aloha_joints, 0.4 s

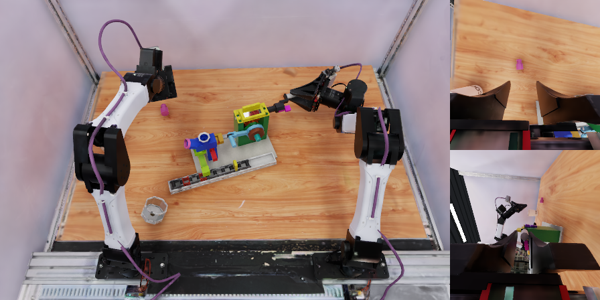R joints -6 137 80 63 -69 94, 512 -185 149, 44 90 4, 6 1 -100, 25. L joints -9 114 98 -31 -11 -15, 518 251 152, 68 10 -73, 18 -98 3, 60. Camera -179 3 955, 51 4 -86, 1 -100 -4
[-0.152, 1.996, 1.702, -0.534, -0.200, -0.268, 0.70, -0.105, 2.386, 1.402, 1.100, -1.209, 1.633, 0.29]

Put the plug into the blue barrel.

[-0.145, 2.099, 1.578, -0.279, -0.288, -0.291, 0.71, -0.105, 2.386, 1.402, 1.100, -1.209, 1.633, 0.28]
